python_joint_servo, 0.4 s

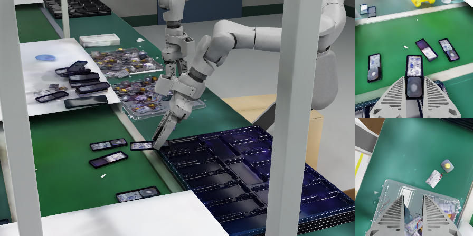R joints 38 -48 -124 -122 30 -42 53, 414 -140 103, -4 7 -100, 94 34 -2, 49. L joints 14 59 58 -92 -96 60 26, 642 271 94, 48 -13 -87, -27 -96 0, 49. Camera 1126 1698 837, -33 -85 -40, -93 36 0
right.servo_j([0.666, -0.844, -2.170, -2.126, 0.525, -0.737, 0.930])
right.gripper.move(0.049)
left.servo_j([0.244, 1.030, 1.016, -1.614, -1.671, 1.049, 0.457])
left.gripper.move(0.049)

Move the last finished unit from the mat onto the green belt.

right.gripper.move(0.050)
left.servo_j([0.192, 0.924, 1.019, -1.402, -1.685, 1.037, 0.522])
left.gripper.move(0.039)
